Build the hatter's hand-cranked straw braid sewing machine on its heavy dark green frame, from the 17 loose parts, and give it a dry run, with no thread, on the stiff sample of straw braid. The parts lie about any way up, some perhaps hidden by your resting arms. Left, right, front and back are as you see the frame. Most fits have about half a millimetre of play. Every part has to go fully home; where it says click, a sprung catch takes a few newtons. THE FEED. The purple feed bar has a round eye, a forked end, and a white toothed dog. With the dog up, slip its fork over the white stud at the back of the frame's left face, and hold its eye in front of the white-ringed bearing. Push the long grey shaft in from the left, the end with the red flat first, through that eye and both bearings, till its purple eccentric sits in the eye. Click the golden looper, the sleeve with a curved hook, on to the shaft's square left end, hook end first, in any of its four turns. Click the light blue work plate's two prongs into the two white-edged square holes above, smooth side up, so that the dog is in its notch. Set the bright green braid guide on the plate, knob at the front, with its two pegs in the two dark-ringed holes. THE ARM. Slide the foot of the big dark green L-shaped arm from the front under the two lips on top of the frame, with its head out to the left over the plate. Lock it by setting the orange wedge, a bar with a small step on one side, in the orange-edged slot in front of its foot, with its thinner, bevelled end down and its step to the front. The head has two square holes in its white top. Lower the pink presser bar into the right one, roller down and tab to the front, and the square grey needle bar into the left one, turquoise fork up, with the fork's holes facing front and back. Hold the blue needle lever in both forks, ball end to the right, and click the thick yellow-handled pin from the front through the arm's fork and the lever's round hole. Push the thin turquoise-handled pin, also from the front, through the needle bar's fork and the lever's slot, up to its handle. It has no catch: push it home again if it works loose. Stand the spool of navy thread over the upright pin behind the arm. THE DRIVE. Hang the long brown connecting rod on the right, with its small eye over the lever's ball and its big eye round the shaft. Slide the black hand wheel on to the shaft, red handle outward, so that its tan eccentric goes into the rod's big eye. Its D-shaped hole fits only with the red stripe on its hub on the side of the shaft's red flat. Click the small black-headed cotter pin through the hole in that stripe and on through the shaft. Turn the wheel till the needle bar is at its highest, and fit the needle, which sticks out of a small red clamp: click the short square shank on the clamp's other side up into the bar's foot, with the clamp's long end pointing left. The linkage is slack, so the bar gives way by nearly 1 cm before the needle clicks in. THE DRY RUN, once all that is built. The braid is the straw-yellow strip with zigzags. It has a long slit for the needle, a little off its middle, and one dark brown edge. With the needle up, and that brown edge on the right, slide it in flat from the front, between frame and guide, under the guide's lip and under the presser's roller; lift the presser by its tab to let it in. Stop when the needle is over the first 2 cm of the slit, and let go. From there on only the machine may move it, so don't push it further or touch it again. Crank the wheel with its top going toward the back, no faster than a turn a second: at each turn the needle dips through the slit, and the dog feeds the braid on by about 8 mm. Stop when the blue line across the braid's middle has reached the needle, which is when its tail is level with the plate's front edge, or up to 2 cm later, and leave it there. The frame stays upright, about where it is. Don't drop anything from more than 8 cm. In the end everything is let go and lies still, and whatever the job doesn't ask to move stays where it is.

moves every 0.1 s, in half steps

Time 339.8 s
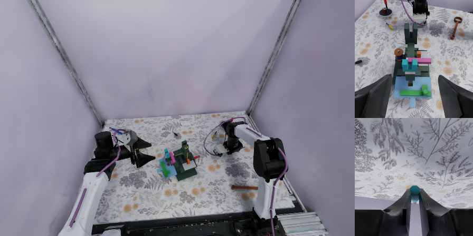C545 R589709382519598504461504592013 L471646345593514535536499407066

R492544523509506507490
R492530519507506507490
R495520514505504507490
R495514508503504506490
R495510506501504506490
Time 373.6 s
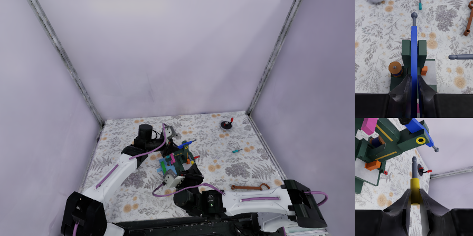C545 R514660335485515598545413520013 L500661358588533533535498406008

R499486528508506505490
R500496518504504500490
R501506506
R504510504
R504510502501502494490
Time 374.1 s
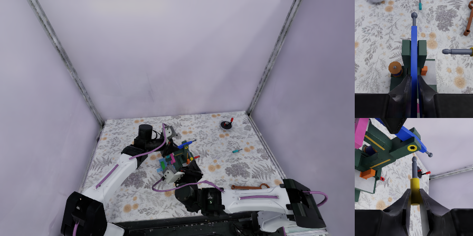C545 R514658338487512598548414517013 L500661358588533533535498406008

R504510502501502494490
R506510503501502494490
R506508503
R506504503
R504500502
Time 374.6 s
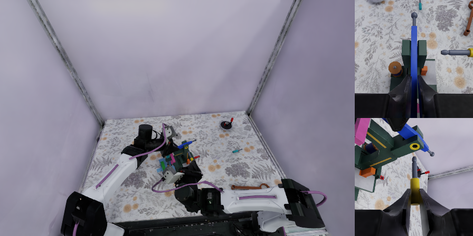C545 R514659338487512598546413517013 L500661358588533533535498406008

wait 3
R499500508
R497500514
R494500518
R493500515
R489498513
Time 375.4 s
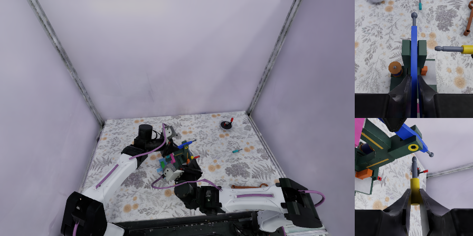C545 R515660341490512599545412515013 L500661358588533533535498406008

R485496515
R485496515500494502490
R485496511500494502490
R485494505500492502490
R486494501500492502490
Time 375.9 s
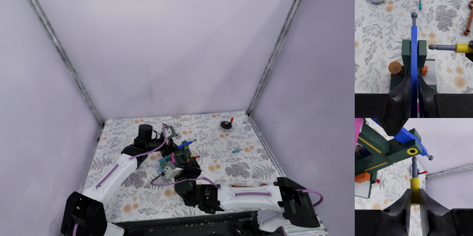C545 R514659343490511599545412514013 L500661358588533533535498406008

R488496499498494502490
R490498499498494502490
R490500499498494502490
R490498499
R494498499
